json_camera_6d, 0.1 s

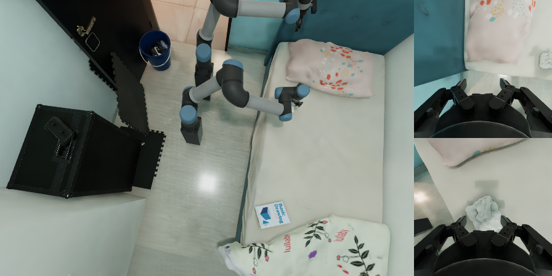R 631 -279 1426, 16 3 99, 75 65 -14, 85. L 625 -790 1320, 18 22 96, -12 97 -20, 85. Camera 1881, 0 -23 -97
{"right": {"position": [0.631, -0.279, 1.426], "rotation": [0.643, -0.761, -0.086, 0.748, 0.648, -0.142], "gripper": 0.085}, "left": {"position": [0.625, -0.790, 1.320], "rotation": [0.977, 0.076, -0.198, -0.117, 0.972, -0.205], "gripper": 0.085}}

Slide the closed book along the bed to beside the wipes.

{"right": {"position": [0.634, -0.280, 1.413], "rotation": [0.638, -0.764, -0.097, 0.748, 0.645, -0.155], "gripper": 0.085}, "left": {"position": [0.625, -0.790, 1.321], "rotation": [0.977, 0.075, -0.198, -0.116, 0.972, -0.205], "gripper": 0.085}}
